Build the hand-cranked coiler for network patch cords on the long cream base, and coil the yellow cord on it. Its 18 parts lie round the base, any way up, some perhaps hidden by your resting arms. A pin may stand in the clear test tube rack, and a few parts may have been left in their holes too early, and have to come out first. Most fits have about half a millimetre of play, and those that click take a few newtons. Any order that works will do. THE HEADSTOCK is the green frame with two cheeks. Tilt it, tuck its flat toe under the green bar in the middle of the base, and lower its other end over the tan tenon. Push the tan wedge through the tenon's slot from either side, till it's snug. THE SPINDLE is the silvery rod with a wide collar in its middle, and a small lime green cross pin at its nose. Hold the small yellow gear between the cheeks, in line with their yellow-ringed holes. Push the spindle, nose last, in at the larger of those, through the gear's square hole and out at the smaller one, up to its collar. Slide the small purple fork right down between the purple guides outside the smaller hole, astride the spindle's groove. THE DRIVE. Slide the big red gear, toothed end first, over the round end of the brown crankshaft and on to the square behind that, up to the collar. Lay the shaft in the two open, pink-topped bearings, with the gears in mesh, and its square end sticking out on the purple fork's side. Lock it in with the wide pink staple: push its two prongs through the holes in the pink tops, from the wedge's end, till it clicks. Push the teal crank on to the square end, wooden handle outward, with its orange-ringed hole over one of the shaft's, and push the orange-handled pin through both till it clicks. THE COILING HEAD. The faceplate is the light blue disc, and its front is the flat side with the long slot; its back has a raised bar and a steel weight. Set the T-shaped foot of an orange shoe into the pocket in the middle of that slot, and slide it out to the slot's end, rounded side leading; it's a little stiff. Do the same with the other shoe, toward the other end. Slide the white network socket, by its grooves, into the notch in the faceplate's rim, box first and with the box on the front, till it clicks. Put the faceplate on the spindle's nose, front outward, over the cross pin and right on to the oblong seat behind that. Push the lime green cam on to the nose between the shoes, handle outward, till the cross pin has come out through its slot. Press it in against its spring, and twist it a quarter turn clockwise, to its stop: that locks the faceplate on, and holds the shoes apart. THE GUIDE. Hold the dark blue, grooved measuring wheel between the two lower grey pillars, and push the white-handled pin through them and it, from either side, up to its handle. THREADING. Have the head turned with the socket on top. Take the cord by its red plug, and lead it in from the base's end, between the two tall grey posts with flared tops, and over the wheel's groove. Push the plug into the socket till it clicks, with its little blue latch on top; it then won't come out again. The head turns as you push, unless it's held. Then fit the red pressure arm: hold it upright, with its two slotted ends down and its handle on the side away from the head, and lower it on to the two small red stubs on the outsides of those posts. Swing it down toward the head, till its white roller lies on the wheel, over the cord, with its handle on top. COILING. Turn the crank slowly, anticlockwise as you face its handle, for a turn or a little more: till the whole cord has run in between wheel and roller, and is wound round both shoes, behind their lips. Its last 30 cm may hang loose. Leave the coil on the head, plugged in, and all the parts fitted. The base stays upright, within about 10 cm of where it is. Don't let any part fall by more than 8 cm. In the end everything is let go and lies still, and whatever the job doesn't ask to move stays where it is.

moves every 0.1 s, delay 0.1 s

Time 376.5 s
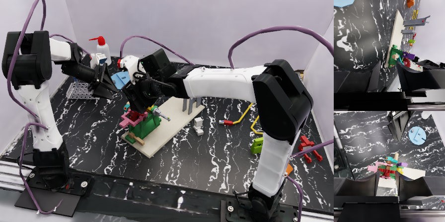C544 R471637406434557548551487585049 L446656440580558515560423479050

L483510505502513525493
L482508503501514525493
L481505500500515525494
L479503499500516525500
